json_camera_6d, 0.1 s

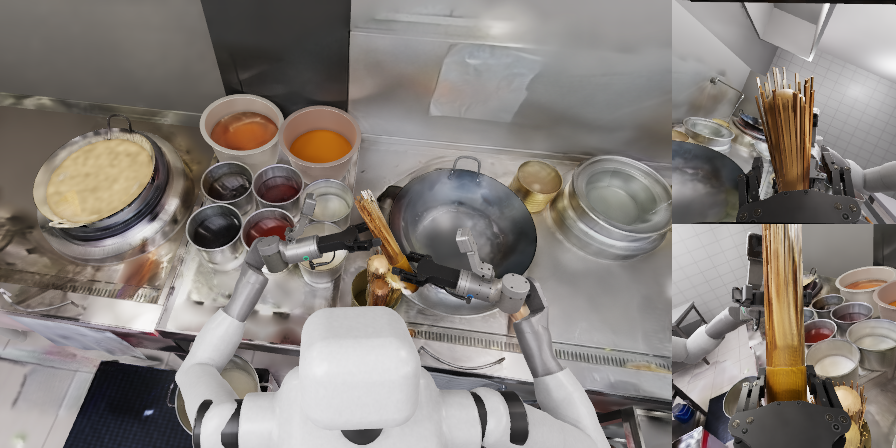R 154 95 986, -93 -24 29, 38 -58 72, 47. L 93 21 952, 96 -22 -20, -7 48 -87, 71. Camera 1293, 1 -54 -84
{"right": {"position": [0.154, 0.095, 0.986], "rotation": [0.007, -0.777, -0.629, 0.376, -0.581, 0.722], "gripper": 0.047}, "left": {"position": [0.093, 0.021, 0.952], "rotation": [-0.285, -0.849, -0.444, -0.075, 0.482, -0.873], "gripper": 0.071}}

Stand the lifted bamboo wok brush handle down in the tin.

{"right": {"position": [0.154, 0.095, 0.986], "rotation": [0.007, -0.777, -0.629, 0.374, -0.581, 0.722], "gripper": 0.003}, "left": {"position": [0.098, 0.020, 0.952], "rotation": [-0.285, -0.850, -0.444, -0.074, 0.481, -0.874], "gripper": 0.072}}
